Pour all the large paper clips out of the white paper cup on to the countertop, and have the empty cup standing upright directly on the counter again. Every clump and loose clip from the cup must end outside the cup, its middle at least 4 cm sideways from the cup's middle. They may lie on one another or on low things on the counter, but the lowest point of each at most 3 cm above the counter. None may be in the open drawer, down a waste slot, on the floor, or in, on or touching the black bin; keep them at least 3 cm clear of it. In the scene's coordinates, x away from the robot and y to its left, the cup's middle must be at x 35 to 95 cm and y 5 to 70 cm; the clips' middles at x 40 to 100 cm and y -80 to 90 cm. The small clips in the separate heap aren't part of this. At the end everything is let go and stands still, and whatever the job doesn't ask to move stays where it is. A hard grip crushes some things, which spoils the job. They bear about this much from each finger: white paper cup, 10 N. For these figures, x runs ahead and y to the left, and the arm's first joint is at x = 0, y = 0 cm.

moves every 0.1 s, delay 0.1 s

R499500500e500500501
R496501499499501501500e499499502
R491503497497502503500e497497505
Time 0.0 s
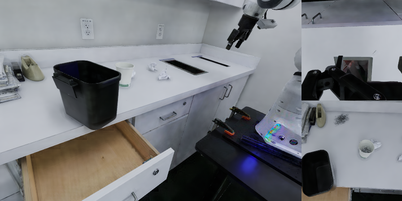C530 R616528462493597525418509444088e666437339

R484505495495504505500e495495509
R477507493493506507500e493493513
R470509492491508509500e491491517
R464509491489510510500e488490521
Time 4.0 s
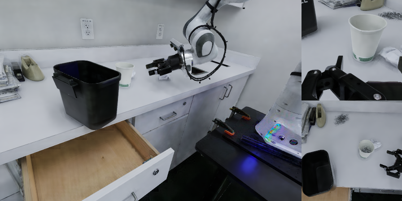C530 R499557425407532484483499599088e613439394

R496499501
R498500501
hold
hold
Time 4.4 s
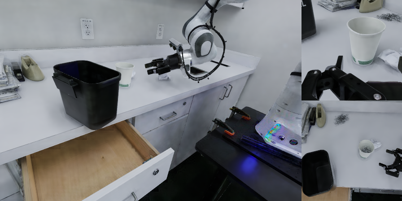C530 R498556425406531485484500599088e612439394

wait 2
R488506500
R476513499
R464519497
R457524496
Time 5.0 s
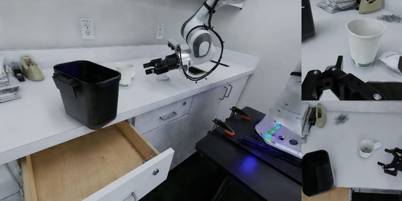C530 R494557424406530485484501599088e610441395

R456526497
R455526497502500498500
R453525497503500497500
R462520499503500497500
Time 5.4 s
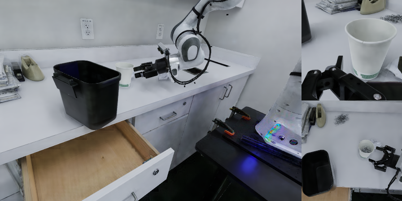C530 R482562422406528484484502599088e601447398

R467517499503500498500
R471515500503500498500
R478512501503501498500
R483510501503501498500
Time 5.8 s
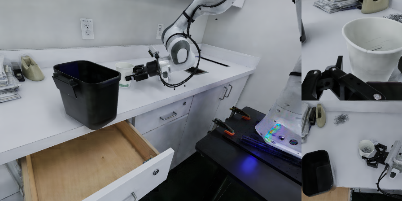C530 R471566421406529483483502599088e595453400

R490507501503501498489
R495505502503500498489
R498503502503500498492
R499503502503500498500
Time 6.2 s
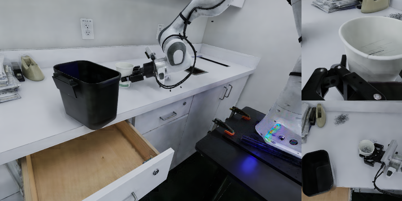C530 R469568421406529483483502599077e593455401

R500503502503500498500
R500503501503500497500
R500502501502500498500
hold
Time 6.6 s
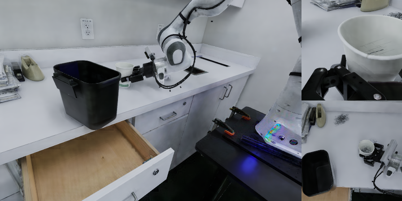C530 R469568421406530484484501599077e593455401

hold
hold
R501489501
R501478500
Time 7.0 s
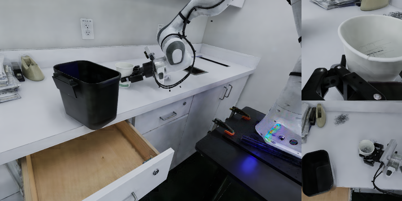C530 R469568421406531485484500599077e593455401

R501471500
R502465499
R504471498
R505479496
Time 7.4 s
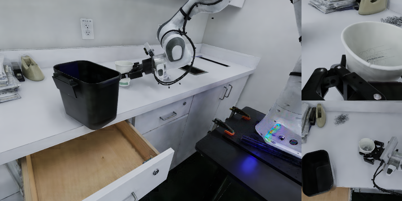C530 R467563422406531486485499599077e594453400

R506486495
R507491494
R508492494
R507492494
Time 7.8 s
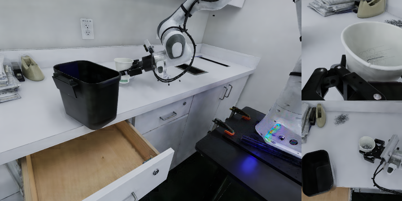C530 R467561423406531486485499599077e595452399

R507492495
R506493496
R505495497
R503498499
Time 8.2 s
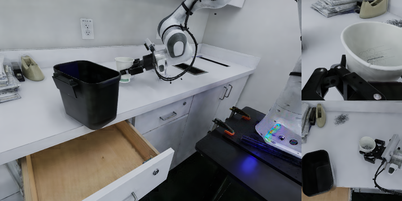C530 R468559421406531484484500599077e596451399

hold
hold
R499501501
R498501501
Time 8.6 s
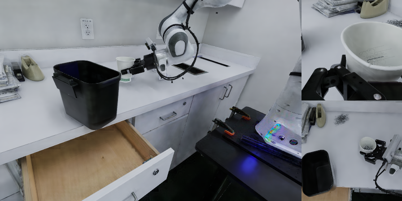C530 R469559421406531484484500599077e597450398

R498501501
R498501500
R498501500
R498500500
R498501500
R498501500
R498502500
R499502500
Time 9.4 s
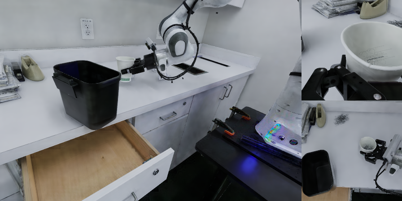C530 R469558421406531484484501599077e597450398

R499502500
R499502500
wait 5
R497499500495502499500
R497499499490504498500
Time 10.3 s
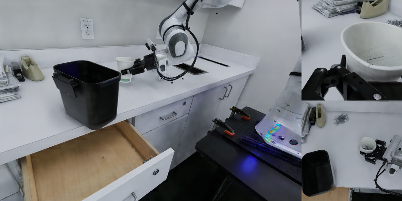C530 R469559421406531484484501599077e597450398

R493499498483507497500
R489499496478508497500
R483499494475510497500
R479499493473511496500
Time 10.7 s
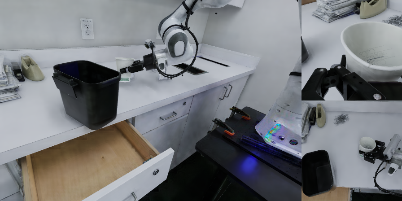C530 R468558420406530483488516598077e596450398

R473500494472512496500
R469500495472513496500
R464500496472513497500
R461500496472513497500
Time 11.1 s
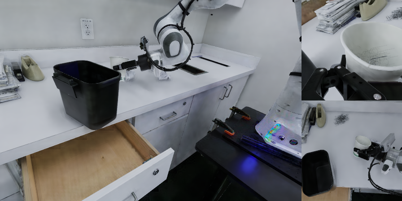C530 R460557416405527483497545589077e593454399

R458501497471513498500
R455501498471513498500
R452502498471512498500
R450502498471512499500
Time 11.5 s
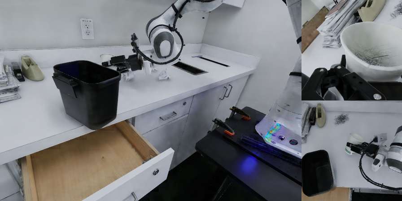C530 R450556413404524484504565576077e589459401

R449503499471511499500
R449504499470510500500
R450504500470510500500
R452504501470509500500
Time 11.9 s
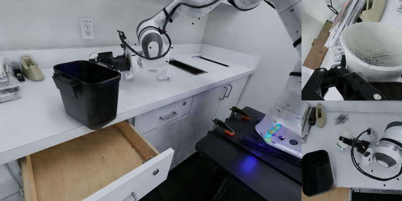C530 R437556411403518485507584554077e583468403

R455503503470508501500
R458503503470507501500
R464503504470506502500
R469503504471505502500
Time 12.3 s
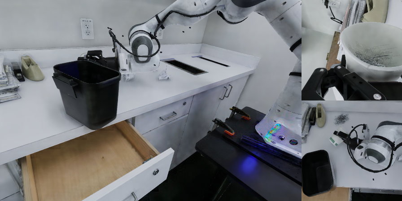C530 R425556409402511486507596527077e578478405

R477501504473504502500
R483499505476504503500
R489496506479503503500
R493494506481502503500
